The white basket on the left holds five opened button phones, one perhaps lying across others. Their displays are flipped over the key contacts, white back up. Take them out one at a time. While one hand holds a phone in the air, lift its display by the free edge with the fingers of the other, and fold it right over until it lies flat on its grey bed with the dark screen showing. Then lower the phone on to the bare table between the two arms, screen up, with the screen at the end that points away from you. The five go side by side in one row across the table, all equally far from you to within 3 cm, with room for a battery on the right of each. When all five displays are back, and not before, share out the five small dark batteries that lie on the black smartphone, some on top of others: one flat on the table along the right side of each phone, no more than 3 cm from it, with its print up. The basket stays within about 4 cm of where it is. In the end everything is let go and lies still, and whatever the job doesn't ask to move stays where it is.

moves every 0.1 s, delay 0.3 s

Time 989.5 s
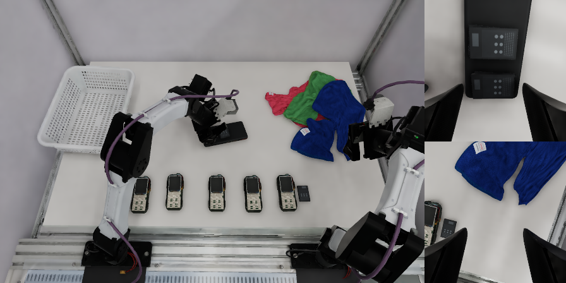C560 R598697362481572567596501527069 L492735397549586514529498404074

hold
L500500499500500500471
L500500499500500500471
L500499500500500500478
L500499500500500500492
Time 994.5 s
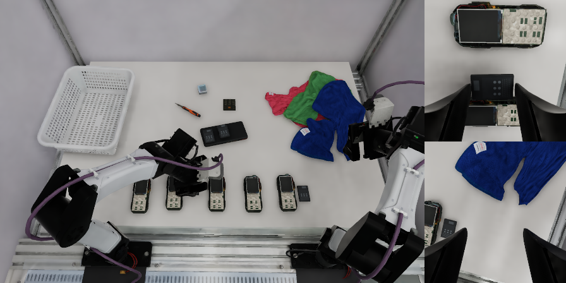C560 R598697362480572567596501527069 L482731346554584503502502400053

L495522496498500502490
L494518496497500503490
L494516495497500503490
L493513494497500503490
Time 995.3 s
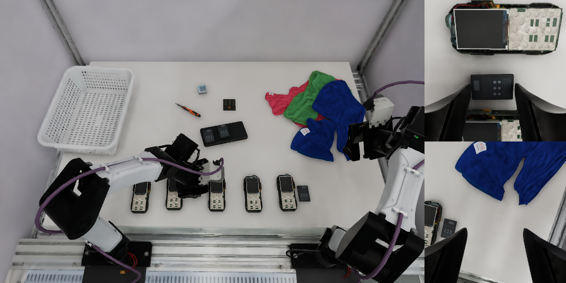C560 R598697362480572567596501527069 L482738346554584502501502400053

L494497494498499502500
L496476496
L496455498
L503447518499497500500
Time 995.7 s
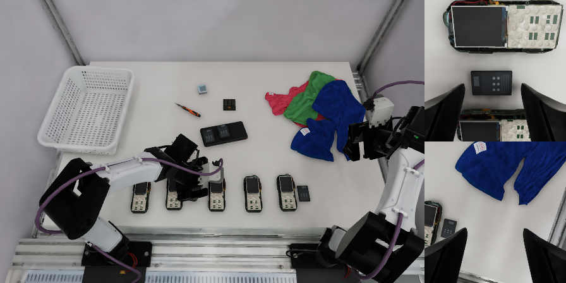C560 R598697362480572567596501527069 L481738346553585502501501400070

L510446538501495499500
L513465559500492500500
L513485568496491503500
L514501574495491504500
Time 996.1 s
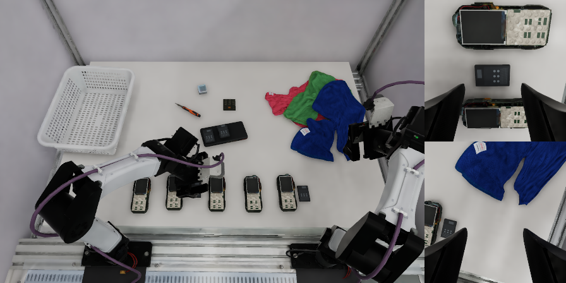C560 R598697362480572567596501527069 L483726351554584504503502400070

L515504576496491503500
L516506574498491502500
L517507573498491501500
L512507552498493501500
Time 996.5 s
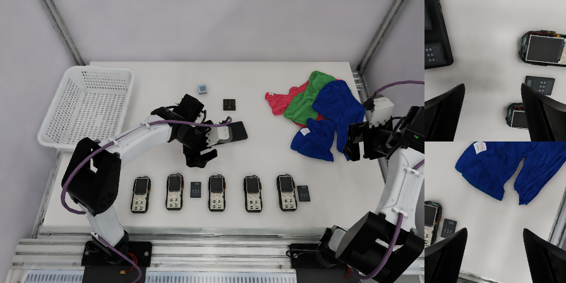C560 R598697362480572567596501527069 L488725375552585507514500401070

L505506531498494502500
L499507508497496502500
L499507501498497501500
L500509502499497501500
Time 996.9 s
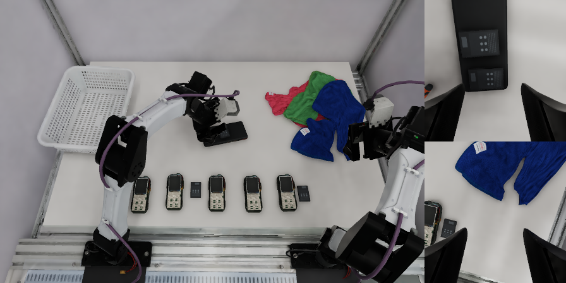C560 R598697362480572567596501527069 L493730395552585510519500402070

L500513502499497501500
L499516500499497501500
L498518499498497501500
L498516499498497501500
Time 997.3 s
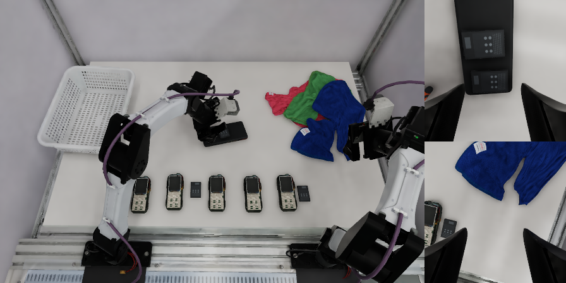C560 R598697362480572567596501527069 L493731396552585510520500402070

L499513500499497501500
L499509500499497501500
L498507499499497501500
L498504499499497501500
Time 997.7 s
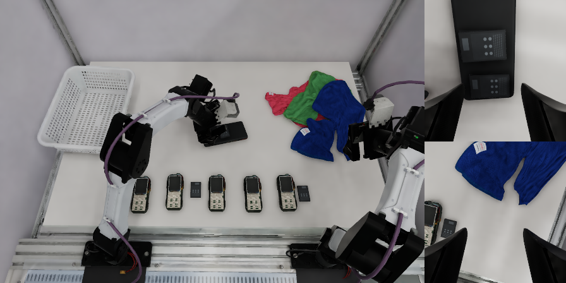C560 R598697362480572567596501527069 L493735396552585510520500402070

L498504499498497501500
L498504498498497502500
L498504498498497502500
L498503498498498502500
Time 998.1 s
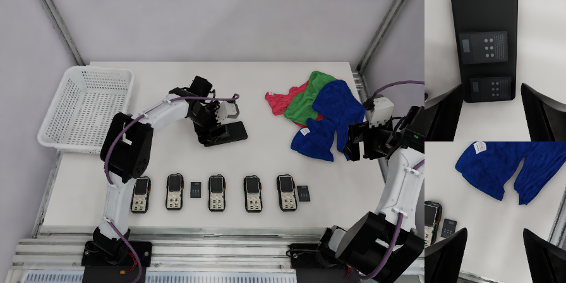C560 R598697362480572567596501527069 L493735396552585510520500402070

L498503499
L498503499
L498501499
hold
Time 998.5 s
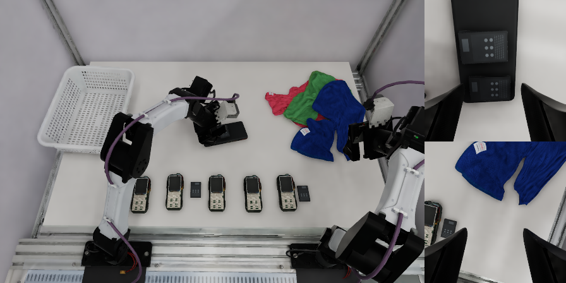C560 R598697362480572567596501527069 L493736395552585510522499402070

L499498500
L499498500
L499498500
L499498500
L499498500
L500498501
L501498501
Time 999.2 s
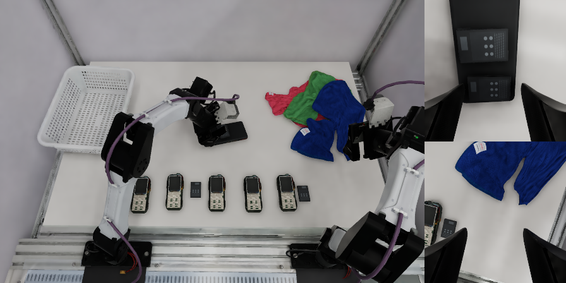C560 R598697362480572567596501527069 L492737395550586510522498403070

L501498501
L502498502
L502498502
L502498502
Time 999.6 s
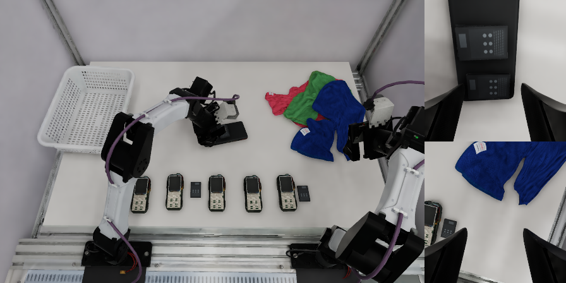C560 R598697362480572567596501527069 L492737395549586509522498403070

L502498502
L502498502
L502498502
L502498502501500499474
L502498501501500499474
L502499501501500499481
L502499502501500499492
L501499501501500499492
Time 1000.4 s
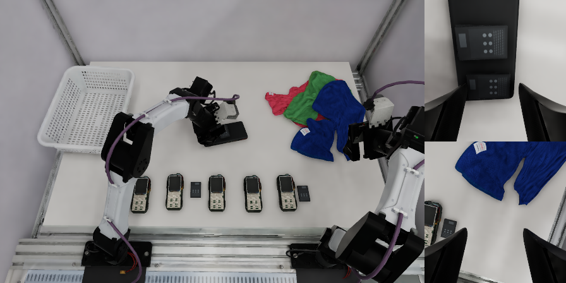C560 R598697362480572567596501527069 L492737395549586509522498403053

L501499501501500499492
hold
hold
hold
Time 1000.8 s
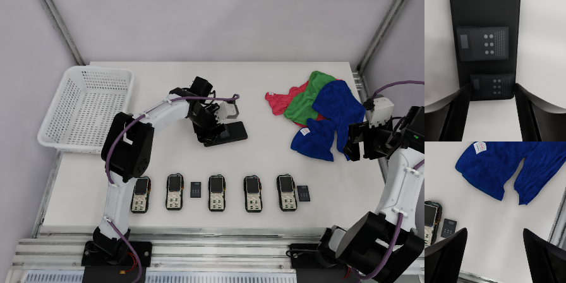C560 R598697362480572567596501527069 L492736395550586510522499403053

L499500498
L499492497
L499485497
L502474491
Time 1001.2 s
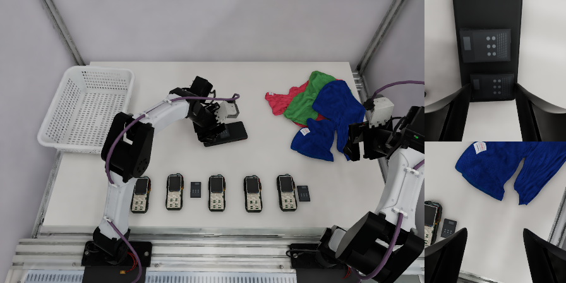C560 R598697362480572567596501527069 L493736396550586511522499403053

L505464485499502500490
L516460462501505499490
L527459439502508499490
L536465418502510499490
L538476410501510500490
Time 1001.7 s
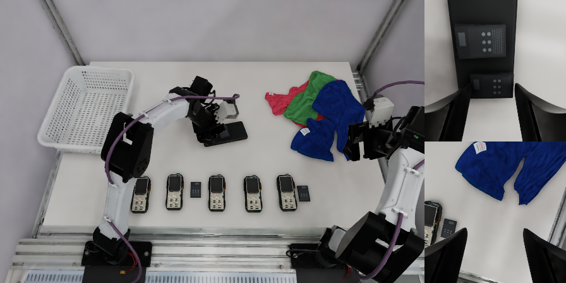C560 R598697362480572567596501527069 L492734393549587508522497402053

L535491414501508500490
L531501419501506500490
L526508430501504500490
L525508440502503499490
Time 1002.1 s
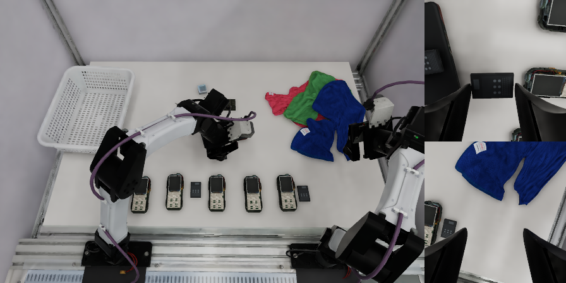C560 R598697362480572567596501527069 L505725366551586501506498400053

L518509466503500498490
L509511487504497498490
L503509502504496498490
L500507507504495499490
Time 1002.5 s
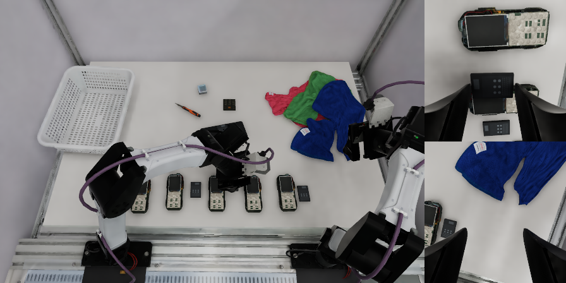C560 R598697362480572567596501527069 L513730344550587495496496400053

L500503506503496499490
L500502505502497500490
L498502503502497501490
L497502503501497501490
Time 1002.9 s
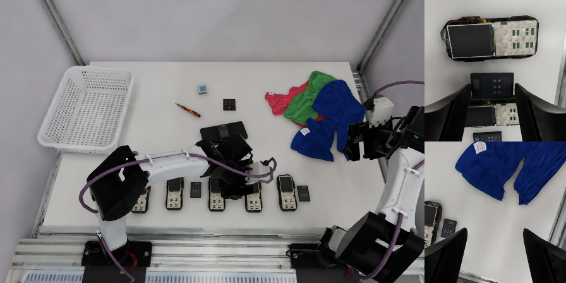C560 R598697362480572567596501527069 L515732343552586497498498400053

L497502503501497501490
L496502503
L497502502
L497502501
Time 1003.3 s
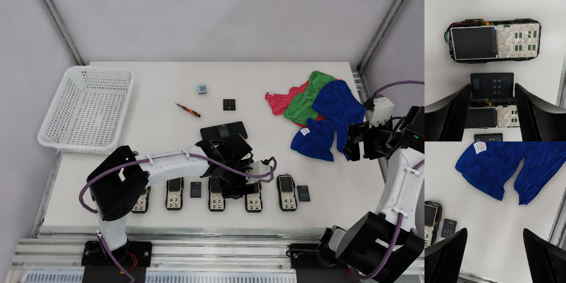C560 R598697362480572567596501527069 L515732343552585498498498400053

hold
hold
hold
hold
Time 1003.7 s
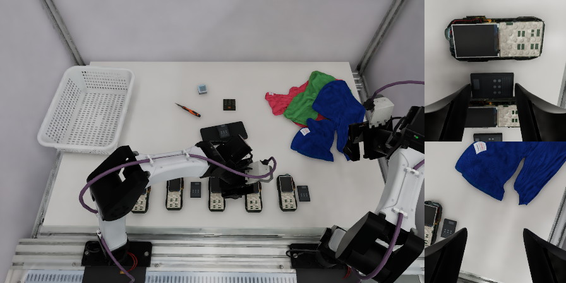C560 R598697362480572567596501527069 L514733344551586499500499400053

hold
L500500500
L500502500
L500505500
L500507500
L501507500
L501508501
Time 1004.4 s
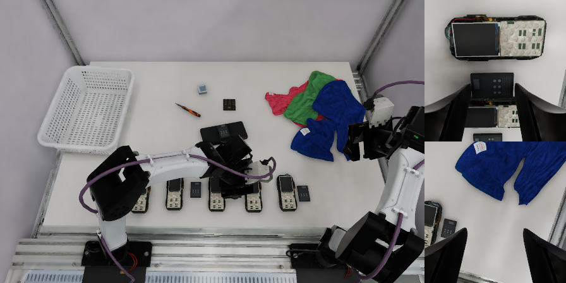C560 R598697362480572567596501527069 L514734344551586499501499400053

L501509501
L501510500
L500511500
L501511500
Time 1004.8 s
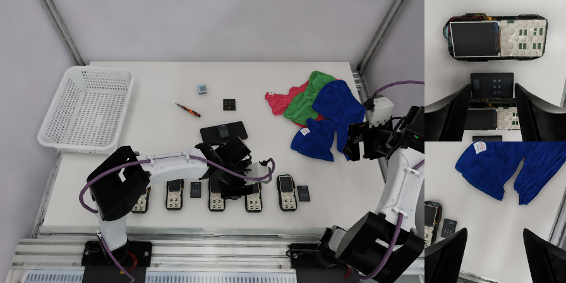C560 R598697362480572567596501527069 L514735344552586500501500400053

L501510500
L500510500
L499510499
L499510499
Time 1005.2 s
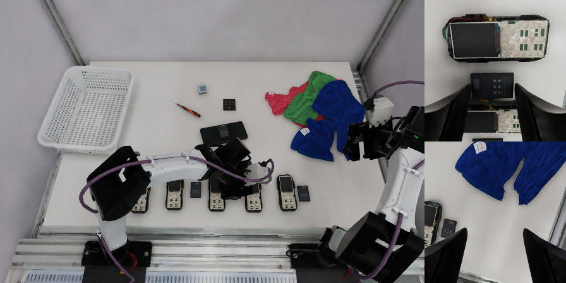C560 R598697362480572567596501527069 L514735344553585500501500400053

L499510499
L499509499
L499509499
L499508499
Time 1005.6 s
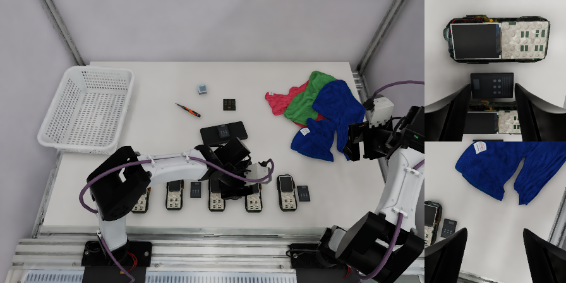C560 R598697362480572567596501527069 L514736344553585501501500400053

L500504500
L500501500
hold
hold
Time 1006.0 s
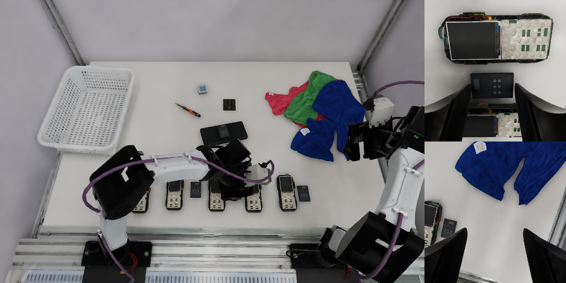C560 R598697362480572567596501527069 L514738344551586499501499400053

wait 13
L501500500
L501502500
L501503500
L501504500
L500504500500501500518
L499504499500501500518
L499504499500501501516
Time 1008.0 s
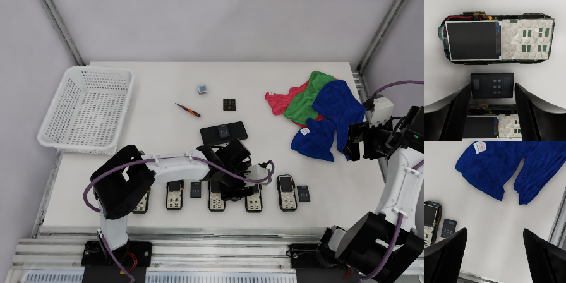C560 R598697362480572567596501527069 L514738344552586500501499400053

L498504498
L498500498
L498496498
L498478498
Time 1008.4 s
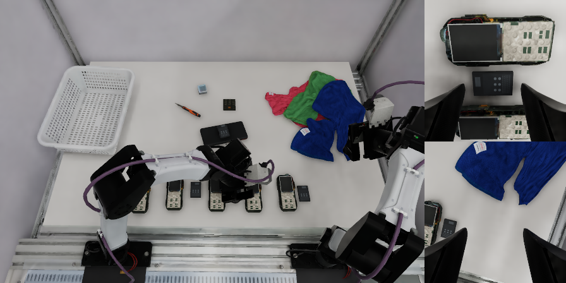C560 R598697362480572567596501527069 L515738344552585500501500400070

L498460498
L498450514500498500500
L498444531501496498500
L492453557501493498500
L484467575501491500500
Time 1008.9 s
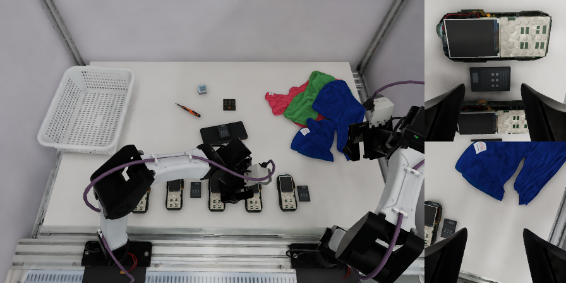C560 R598697362480572567596501527069 L514734344550587498500498400070

L482485584499490502500
L481504583497491505500
L482516579495492505500
L484517577496492504500
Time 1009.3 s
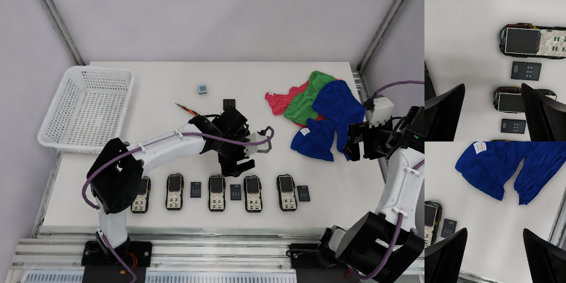C560 R598697362480572567596501527069 L513719368555583509512502401070

L488512561497494502500
L491509546498496502500
L495508519497499502500
L499507503497501501500
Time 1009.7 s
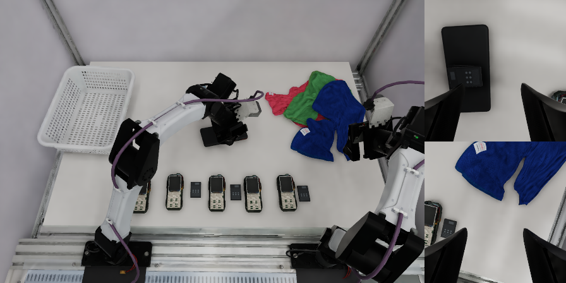C560 R598697362480572567596501527069 L507725396551585514525501403070

L502510493497502501500
L502512493498502501500
L502516493
L502519494
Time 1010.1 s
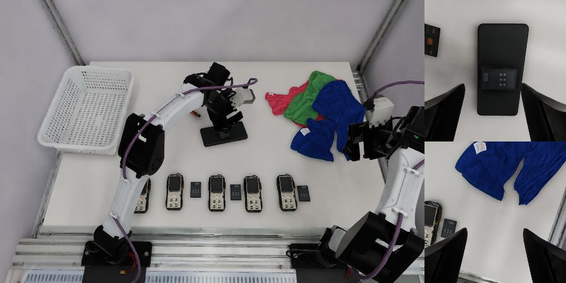C560 R598697362480572567596501527069 L505727403550585515527500404070

L503517495
L504515496
L504515496
L503514496
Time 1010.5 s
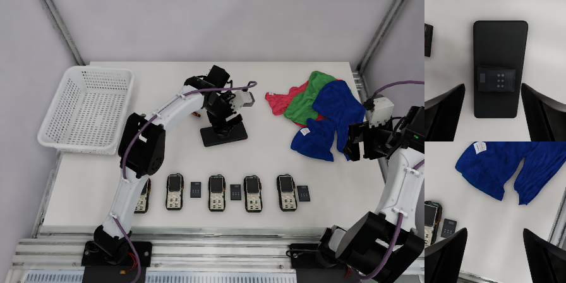C560 R598697362480572567596501527069 L504731402550586513527499404070

L503511496
L503508496
L503507496
L503507495
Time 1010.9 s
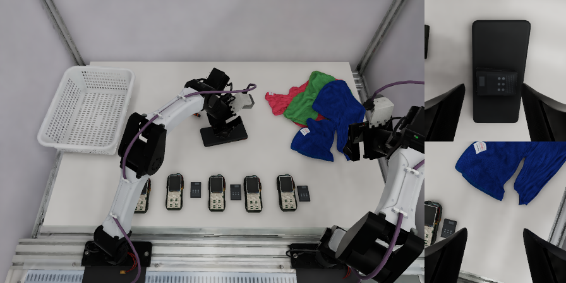C560 R598697362480572567596501527069 L504733402550586514527500404070

L503507495
L503507495
L502507495
L502505495
L502502497
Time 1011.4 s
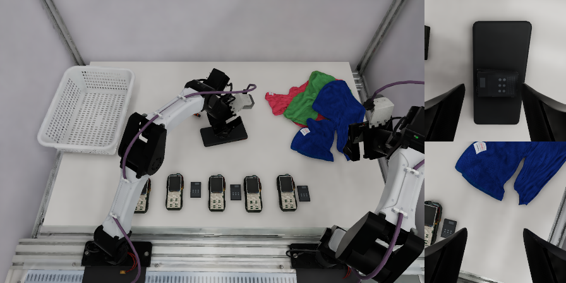C560 R598697362480572567596501527069 L505733402550586514527500404070

L502499499
hold
hold
hold
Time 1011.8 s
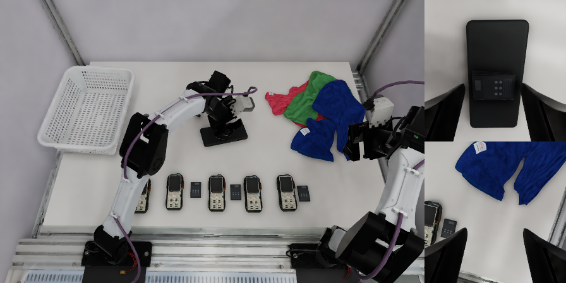C560 R598697362480572567596501527069 L505735401549586512526499403070

hold
hold
hold
hold
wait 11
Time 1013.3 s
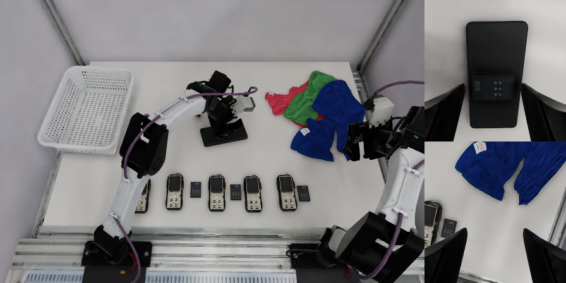C560 R598697362480572567596501527069 L505735401550586512526499403070

L500500500500500500474
L500500500500500500474
L500500500500500500481
L500500500500500500492
L500500500500500500492
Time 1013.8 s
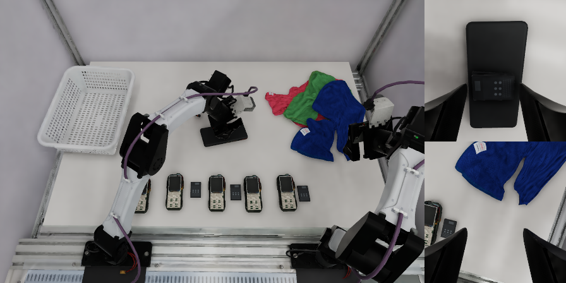C560 R598697362480572567596501527069 L505735401550586512526499403053

L500500500500500500492
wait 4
L500492500
L500484500
L504474494
L508468486500502500490
L521474461499504500490
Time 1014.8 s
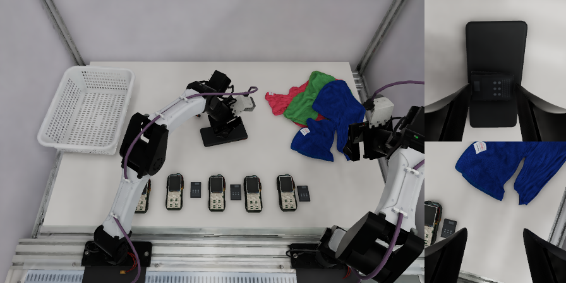C560 R598697362480572567596501527069 L505734401549586512526499403053

L535475438499507500490
L545476421500509500490
L550472416503509499490
L550473423505507497490
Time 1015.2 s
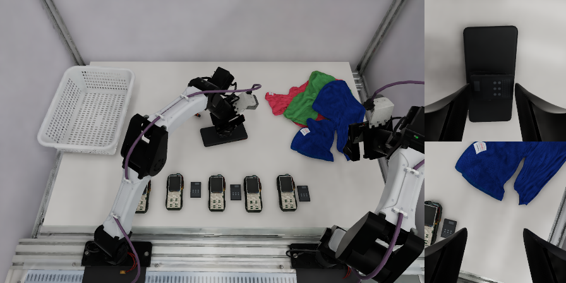C560 R598697362480572567596501527069 L510731395549587508522497402053

L546479429505504497490
L543487434504502497490
L542493434504502497490
L536496443504501497490
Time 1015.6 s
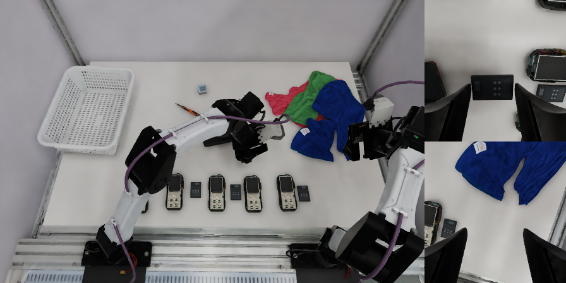C560 R598697362480572567596501527069 L528727367549587499506496400053

L531497453504500496490
L518500476504497496490
L508506494504495497490
L500508505503494498490
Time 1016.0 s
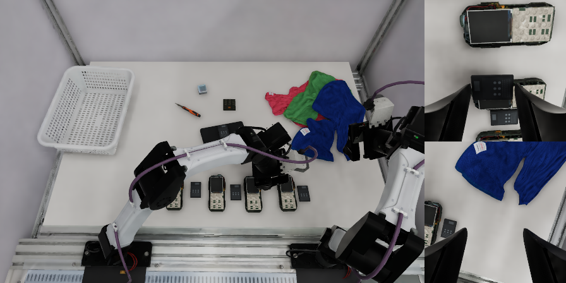C560 R598697362480572567596501527069 L541729345548587495497496400053

L498506509503494498490
L498503508503495498490
L497501507503495499490
L497500507503496499490
